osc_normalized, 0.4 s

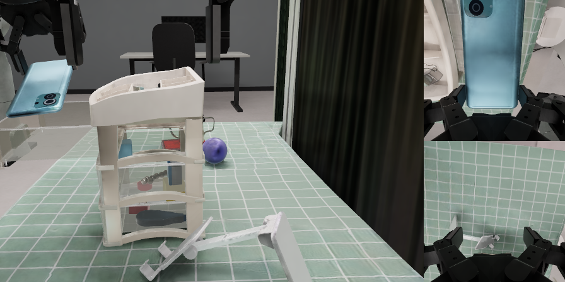R 463 -421 293, 0 0 -100, -99 -10 0, 85. L 263 -53 254, 6 35 -94, -99 -9 -9, 71. Camera 493 -677 308, 6 96 -29, 100 -6 0

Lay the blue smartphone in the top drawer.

[0.000, 0.000, 0.000, 0.000, 0.000, 0.000, -1.00, 0.025, -0.003, -0.227, 0.003, 0.030, 0.008, 0.27]
